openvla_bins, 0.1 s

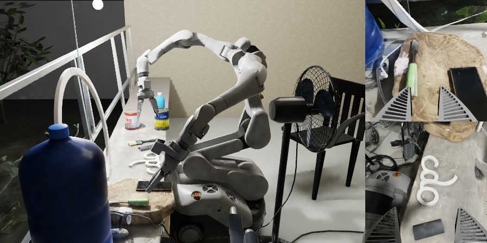R -208 -34 1979, 12 98 -15, -97 9 -23, 107. L -137 275 1394, -57 76 32, 8 -34 94, 51. Camera 877, 0 -94 -34

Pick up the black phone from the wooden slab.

128 128 128 128 128 128 230 134 126 136 128 130 117 194
